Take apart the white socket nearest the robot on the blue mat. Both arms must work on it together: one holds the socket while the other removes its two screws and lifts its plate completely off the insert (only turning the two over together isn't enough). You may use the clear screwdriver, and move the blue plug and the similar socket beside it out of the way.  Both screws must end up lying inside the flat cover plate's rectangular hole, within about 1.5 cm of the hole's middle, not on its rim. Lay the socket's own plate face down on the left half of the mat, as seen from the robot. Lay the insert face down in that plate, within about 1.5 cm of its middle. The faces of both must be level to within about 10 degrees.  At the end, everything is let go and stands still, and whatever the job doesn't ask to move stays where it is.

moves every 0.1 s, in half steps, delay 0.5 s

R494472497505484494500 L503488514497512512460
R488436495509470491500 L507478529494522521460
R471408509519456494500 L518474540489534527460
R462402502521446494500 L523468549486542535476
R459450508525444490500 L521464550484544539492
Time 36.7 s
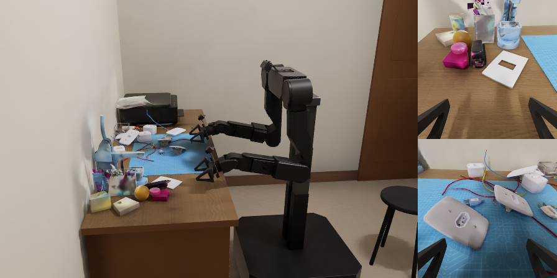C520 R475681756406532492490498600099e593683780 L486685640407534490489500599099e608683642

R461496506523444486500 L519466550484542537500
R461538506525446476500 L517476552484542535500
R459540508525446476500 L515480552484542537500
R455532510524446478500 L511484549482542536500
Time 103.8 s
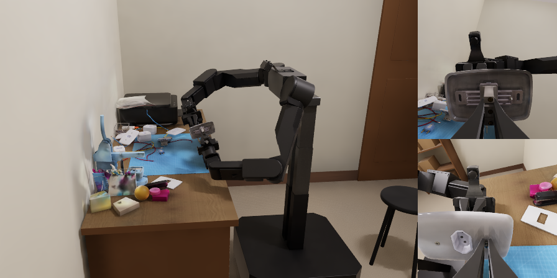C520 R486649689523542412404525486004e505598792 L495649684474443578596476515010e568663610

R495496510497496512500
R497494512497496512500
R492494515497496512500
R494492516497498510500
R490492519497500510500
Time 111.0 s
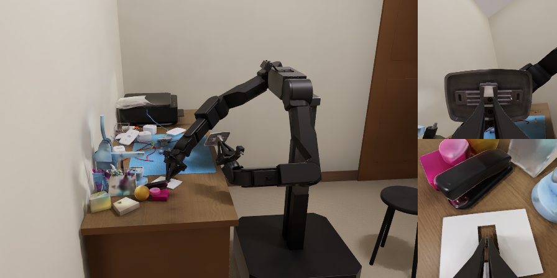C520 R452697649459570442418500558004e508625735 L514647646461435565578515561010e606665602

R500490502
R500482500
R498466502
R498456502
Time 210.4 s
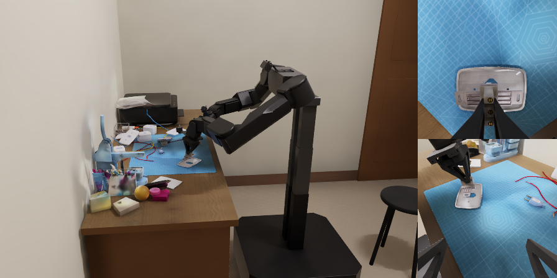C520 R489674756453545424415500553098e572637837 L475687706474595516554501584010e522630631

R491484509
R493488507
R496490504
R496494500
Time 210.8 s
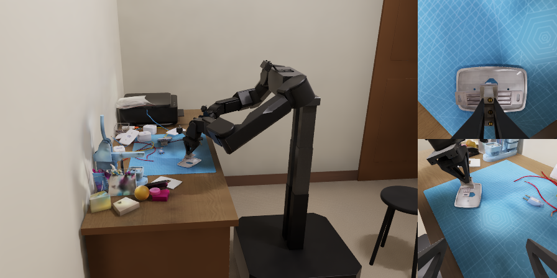C520 R489674757453546425415500553098e572637838 L475687706474595516554501584010e521630631

R498494500
R498496500
hold
hold
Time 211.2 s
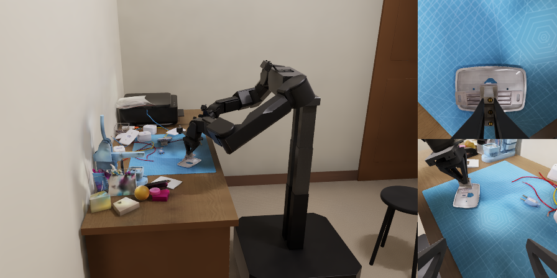C520 R488673758452546425416499554098e572636838 L476687706474595516554501584010e521630631

hold
L498506500
L498512502
L498514502500502500491
L498516502
L500520500
L502522500
L502516502
L500508502
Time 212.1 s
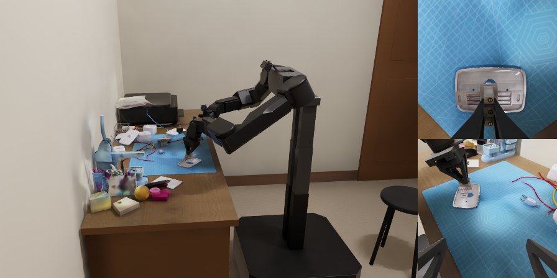C520 R488673758452546425416499554098e572636838 L475687707473595517555501584010e522630631

L500506504
L500506504
L500504504
L500504504
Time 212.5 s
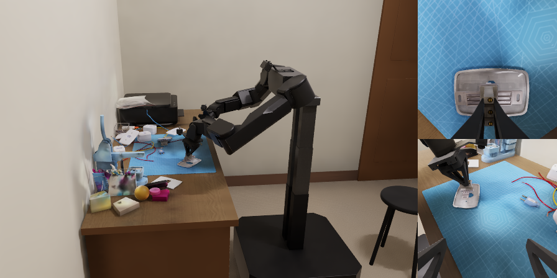C520 R488673758452546425416499554098e572636838 L475689706473595517555501584010e522631631

L500504504
hold
hold
hold
hold
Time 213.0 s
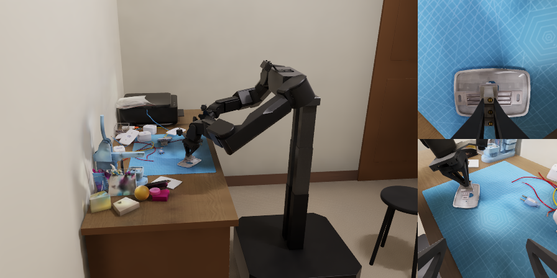C520 R488673758452546425416499554098e572636838 L475690706473595516555501584010e522631631

L500502500
L502502500
L502504500
L504504500
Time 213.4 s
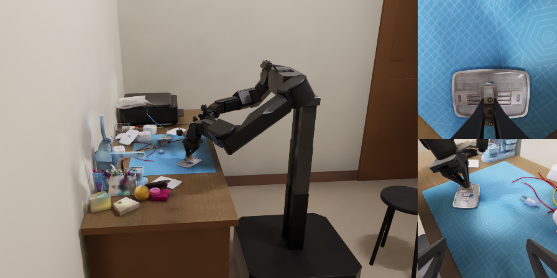C520 R488673758452545425416499554098e572636838 L475690707474595516555501584010e522631631

L502506500
L502508500
L500510500
L500510500
L500510500
L500510500
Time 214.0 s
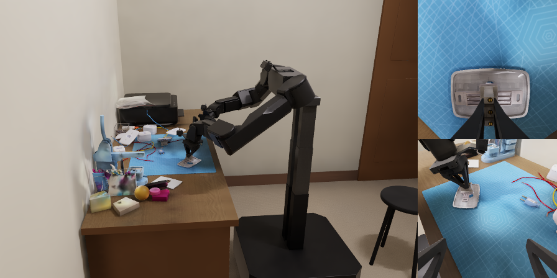C520 R488673758452545425416499554098e572636838 L475691707474595517555500584010e522632632

L500510500
L500510498
L500510498
L500500500
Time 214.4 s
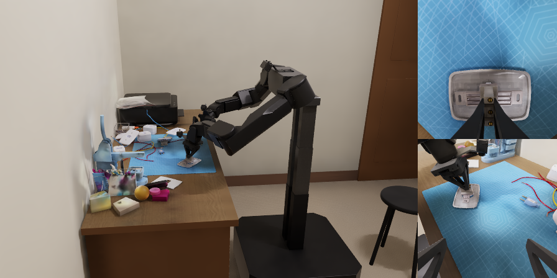C520 R488673758452545425416499554098e572636838 L475693707474595517555500584010e522632632

hold
hold
hold
hold
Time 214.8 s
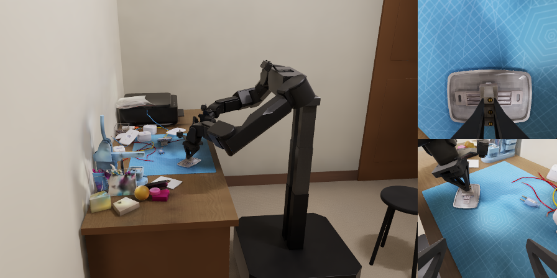C520 R488672758452545425416499554098e572636838 L475693707473595517555500584010e522633632

hold
L498500500500500502523
L498500500502500500523
L500500498502500500518
hold
L502490496
L507482495
L511466495
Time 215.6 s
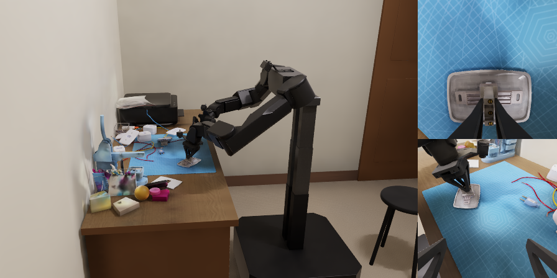C520 R488672758452545425416499554098e572636838 L475693708473595517555500583021e522633632

L511454491
L518440478
L523424470
L544416466
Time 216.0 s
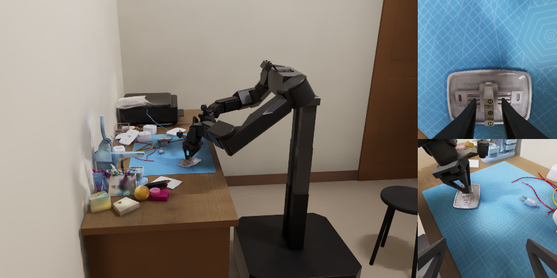C520 R488672758452545425416499554098e572636838 L476693708474595517555500583031e522633632

L558416464
L566414464502504504500
L566412464501504506500e503434446
L538440482503506506500e499446466
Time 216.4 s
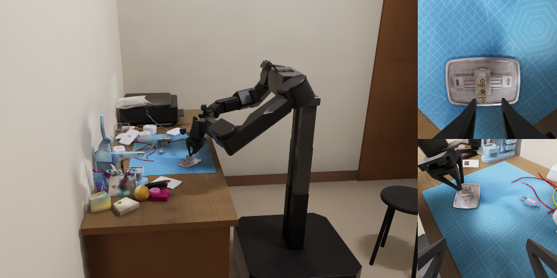C520 R488672758452545425416499554098e572636838 L481687706476596517555499584031e523631629

L515472489500506504500
L503500494
L503504494
L503504494
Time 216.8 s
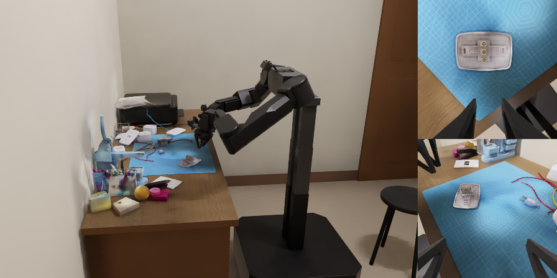C520 R488672758452545425416499554098e572636838 L493672699476596516554499584031e524625620

L503502494
L501502494
L501502494
L500500496
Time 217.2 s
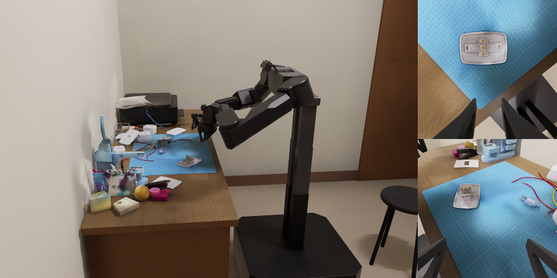C520 R488672758452545425416499554098e572636838 L495666698473595518556500583031e524618617

hold
hold
hold
hold
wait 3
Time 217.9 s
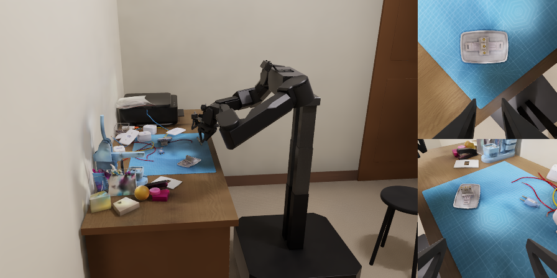C520 R488672758452545425416499554098e572636838 L495666697474595517555500583031e524618616

hold
hold
hold
hold
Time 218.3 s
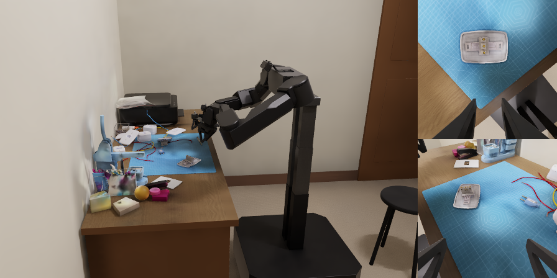C520 R488672758452545425416499554098e572636838 L495666697474595517555500583031e524618616

hold
hold
hold
hold
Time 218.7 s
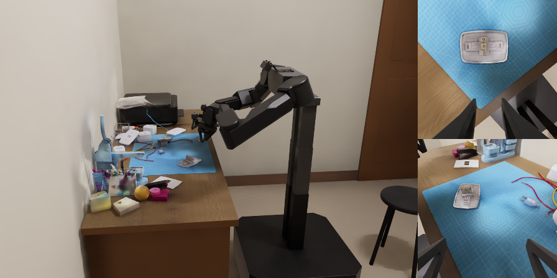C520 R488672758452545425416499554098e572636838 L495666697474595517555500583031e524618616

done
